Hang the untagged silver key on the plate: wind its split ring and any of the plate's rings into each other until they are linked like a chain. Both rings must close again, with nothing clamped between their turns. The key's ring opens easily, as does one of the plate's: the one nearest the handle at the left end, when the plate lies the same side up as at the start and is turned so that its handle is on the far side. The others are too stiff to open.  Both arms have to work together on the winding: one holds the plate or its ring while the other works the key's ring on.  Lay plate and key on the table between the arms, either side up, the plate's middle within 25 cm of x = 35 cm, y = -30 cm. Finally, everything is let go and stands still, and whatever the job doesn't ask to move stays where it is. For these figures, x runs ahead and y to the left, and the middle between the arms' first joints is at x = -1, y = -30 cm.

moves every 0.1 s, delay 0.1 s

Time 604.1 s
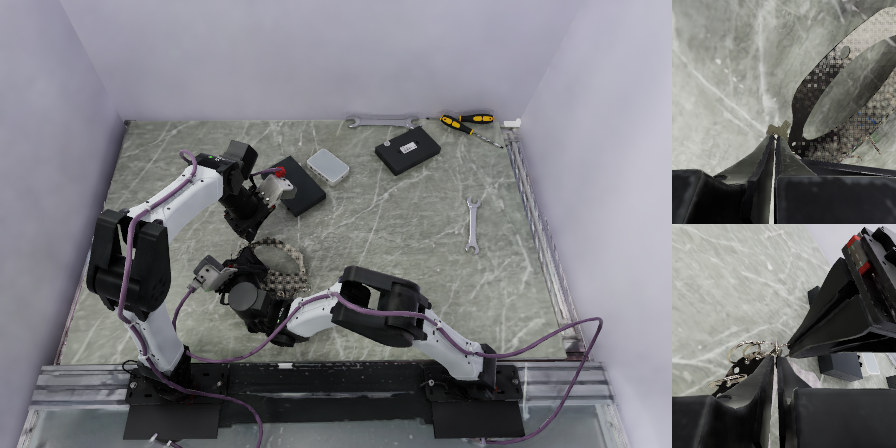C559 R459719364456511589559429538003 L465721371530595509559489420003

L502498509503501499497
L502498508503500499497
L501499506503500499497
L501499506
L501499506
L501499506
L501499506
L501499505
L501499505
L501499505
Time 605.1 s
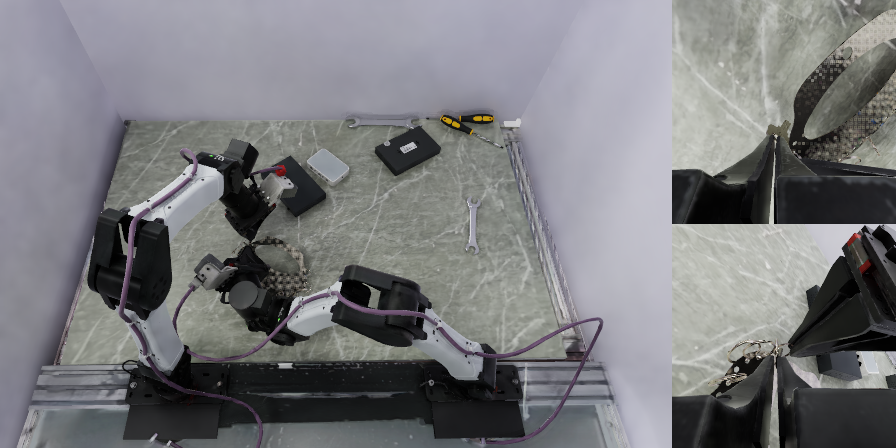C559 R460719364456511589559429538003 L466721372530595509559489420003

L501499504
R499500498 L501499504
R499499498 L501499504
R499500498 L500499503
R499499498 L500499503
R499499498 L500500503
R499500498 L500499503
L500500503
R499500498 L500500503
L500500503
L500500503
L500500503
R499500499 L499500501
R499500499 L499501498
L498502496
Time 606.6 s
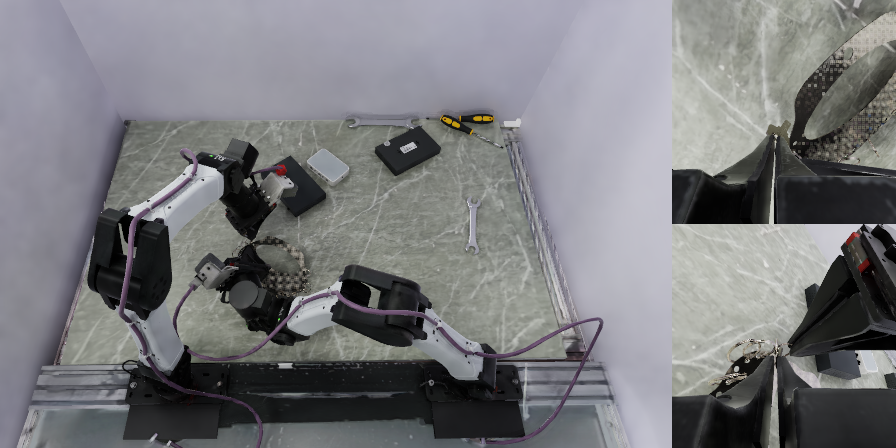C559 R460719365457511590559429537003 L466721372531595509559489420003

R498498499 L498502494
R498497499 L497501495501500501514
R498497499 L497501495499500501509
R498497499 L497501495499500501508
R501498504 L494503480491500502500
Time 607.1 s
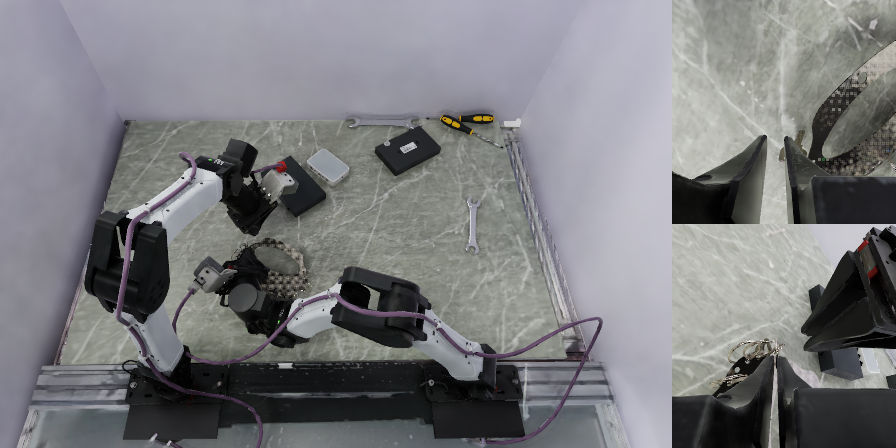C559 R459720362455511588558429539003 L467721378533592520558497419013

R507498513500504500497 L492505469487500503500
R508498514500504500497 L491506464484500503500
R507498513500504500497 L491506463484500503500
R506498509500503500497 L491505464484500504500
R503498504 L492503465484500503500
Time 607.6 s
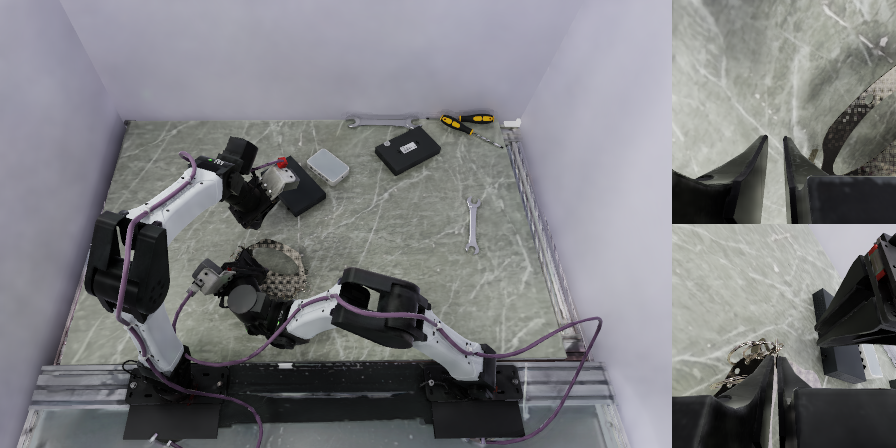C559 R458720362454511588558429540003 L468721380534591523558500419012

L494498469486500503500
R500498499 L494493473487500502500
R500498499 L497488477489500502500
R499498499 L497482481490499502500
R499498499 L498481482491500501500
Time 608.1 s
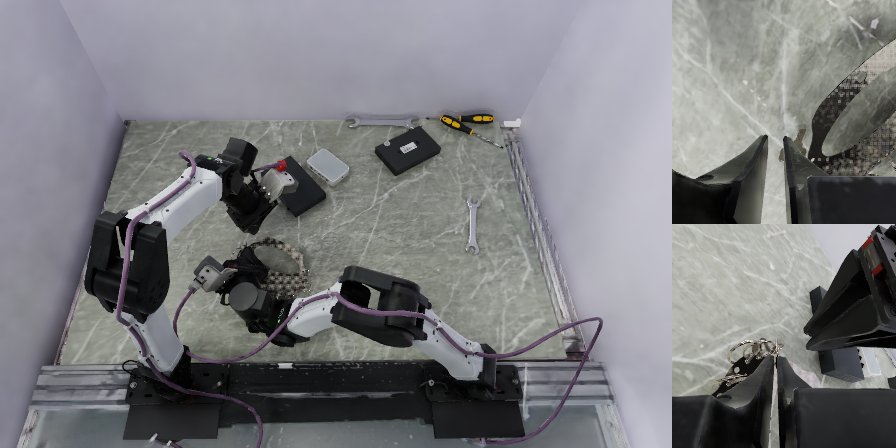C559 R459720364455511589559429539003 L466721377532593518558496419012

R499498499 L498483481490499502500
R499498499 L497489479489500502500
R499498499 L496493478489499502500
R499498499 L496497478489500502500
R499498499 L496499477489500502500
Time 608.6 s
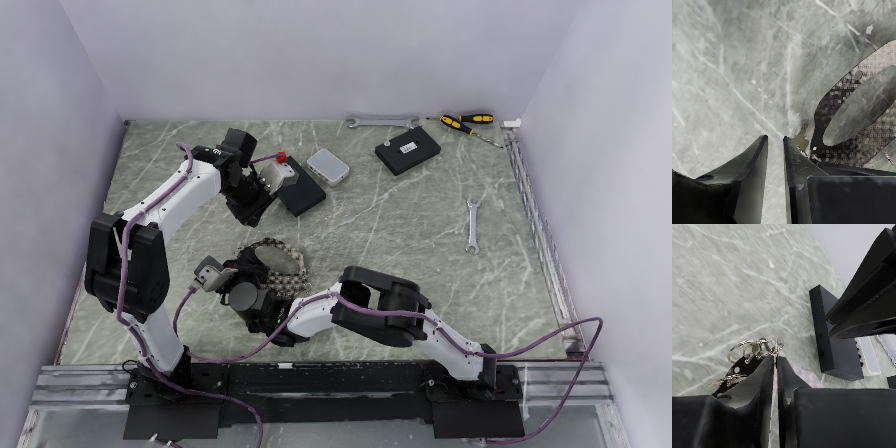C559 R460720364455512589558429539003 L467715379532593519558497419012

R499497500 L497499478490500502500
R499497500 L497499479490499502500
R499497500 L497499480491499501500
R499498500 L498499482492500501500
R499498500 L498501484492500501500
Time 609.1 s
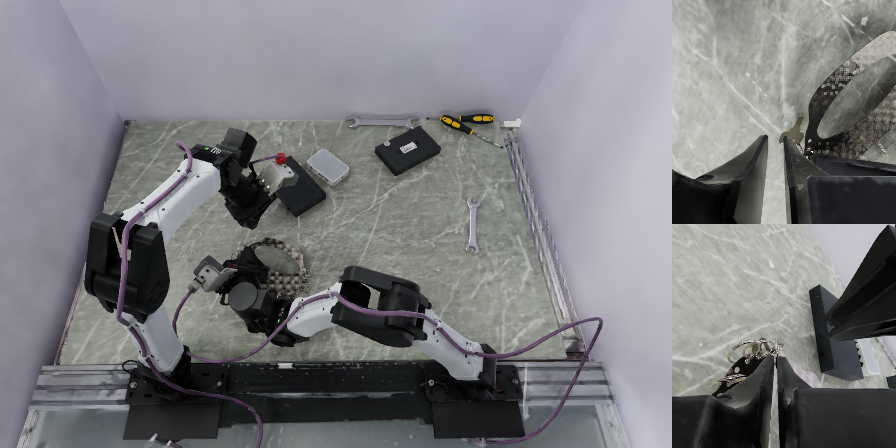C559 R460720364456512589558428539003 L466715377531594516558495419012

L499501487494500501500
L500500492496500500500
L501502495
L501501498
hold
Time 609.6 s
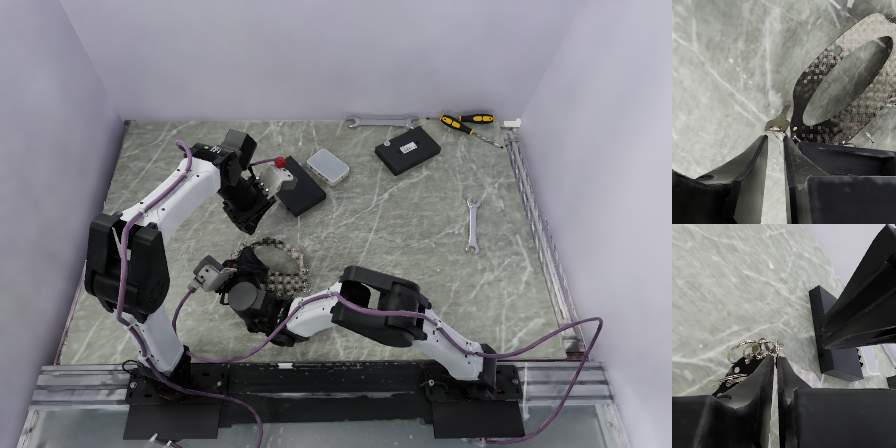C559 R459720364456512589558429539003 L466714373530595511558491419012

hold
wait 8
R499496502 L495496502502497499505
R498493503498501500497 L489491503504495498505
R497492504 L476485504505492498506
R496492503497500500497 L465480505507491497500
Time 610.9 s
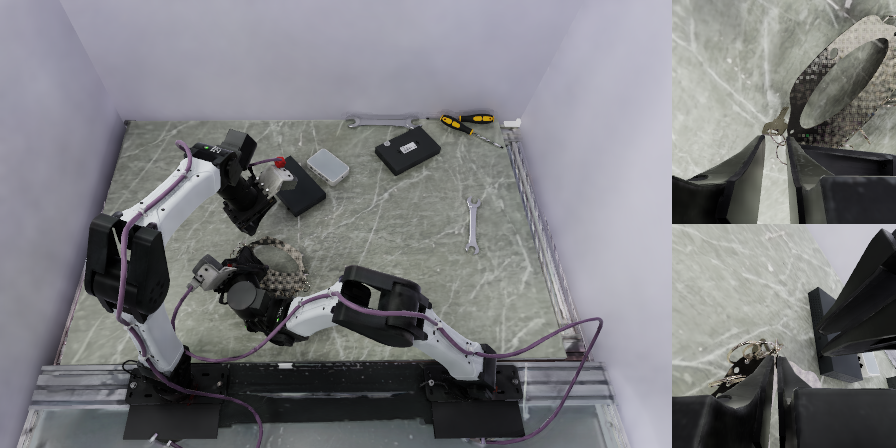C559 R459718364455511589559429539003 L466714373531594512559491420017

R498497504496500499497 L459480505507490497500
R498502505495501498497 L459484502506491497500
R499505506495501497497 L465488499504493498500
R499506507494501497497 L467491498503494498500
R502510506494500497497 L467491498504494498505
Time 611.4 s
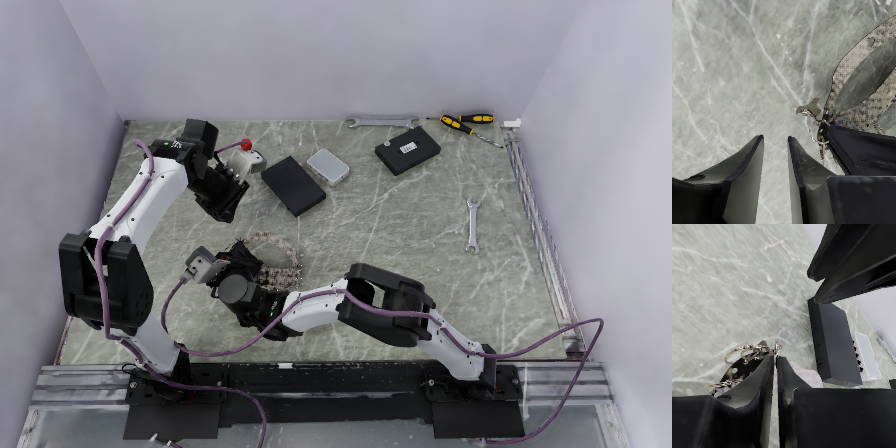C559 R456714364456513589561432540003 L454706377533591524569495427018

R503512505494500498497 L466491497504494498505
R504513503494500498497 L466491497504493498505
R503515501494500498497 L467492497504494497500
R504515500493500498497 L468494497504494497500
R505514499493500498497 L468495498504494497500
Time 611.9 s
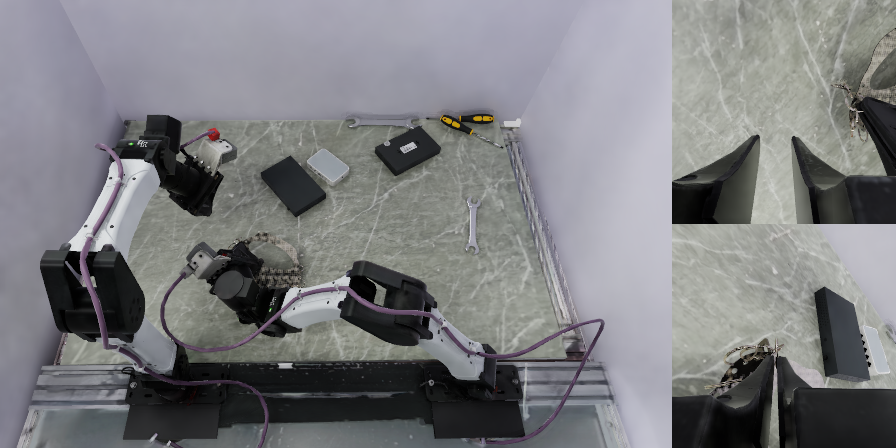C559 R457716365457518588562435544003 L441701379532588534577497436024

R507513497492501499497 L468496498505494498500
R509512495491501499497 L469496499505494498500
R511513494491501499497 L470496500506494498505
R511515493491500498497 L472496501506495498505
R511517493492500497497 L478497501506496498500
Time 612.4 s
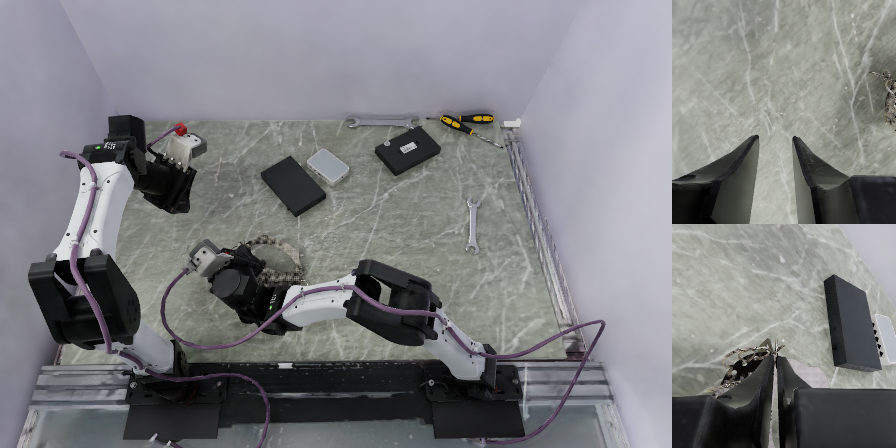C559 R458716364458524588565440547003 L429698379531586541583496445027

R513522492491500496497 L486499501504499499500
R515526490490500495497 L493501500503501500500
R516528489490500495497 L496502500
R516529489490500494497 L496502499
R514528491491500494497 L496502499
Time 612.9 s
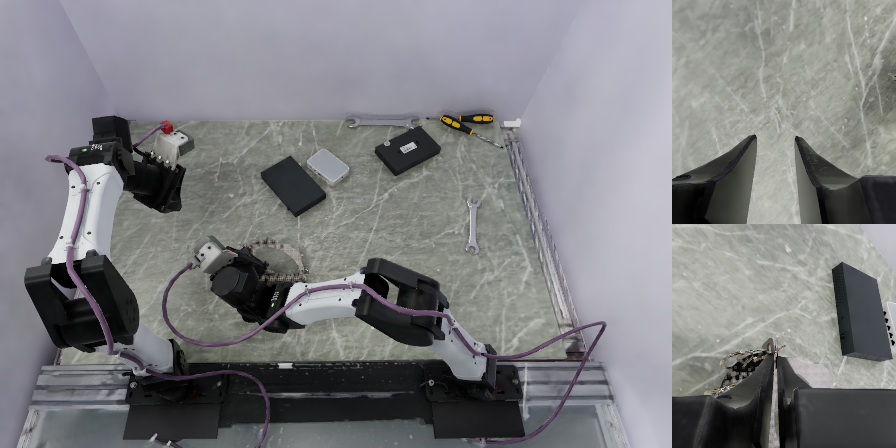C559 R460716362458529586567446551003 L426697379531584544585497447029

R514529491491500494497 L496502499
R514528491491500494497 L496502499
R514527491491500495497 L497501499
R513524493493500495497
R512523494494500494497
